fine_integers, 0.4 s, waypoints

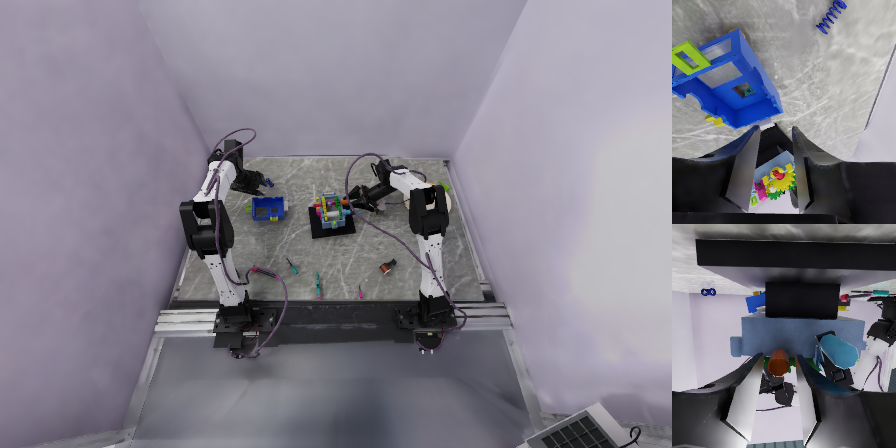R 431 -54 92, -9 78 -62, -99 -13 -2, 34. L 464 283 139, 39 -6 -92, 89 -25 39, 33. Camera -196 22 937, 53 -3 -85, -2 -100 2
43078,-5425,9174,-18073,15715,8537,3383,46430,28336,13863,22437,17104,3957,3334

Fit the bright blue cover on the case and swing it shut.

43070,-5419,9170,-18082,15701,8539,3392,46578,29651,10723,20157,20964,2002,3406
